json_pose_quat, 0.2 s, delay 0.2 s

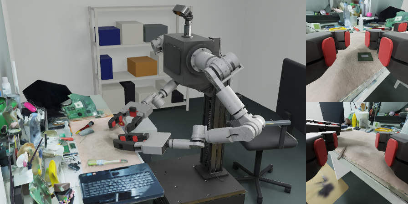R 489 -27 51, 70 70 -13, 71 -70 -1, 106. L 537 150 49, 79 -60 -11, -60 -79 -6, 50. Base. Camera 837 1703 850, -29 -89 -34, -95 31 0
{"right": {"position": [0.489, -0.027, 0.051], "rotation": [0.256, -0.695, -0.287, -0.608], "gripper": 0.106}, "left": {"position": [0.537, 0.150, 0.049], "rotation": [0.192, 0.699, -0.257, 0.639], "gripper": 0.050}, "base": [0.000, 0.000, 0.000]}

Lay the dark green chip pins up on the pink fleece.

{"right": {"rotation": [0.256, -0.694, -0.287, -0.608]}, "left": {"position": [0.525, 0.149, 0.049], "rotation": [0.196, 0.697, -0.254, 0.642], "gripper": 0.084}}
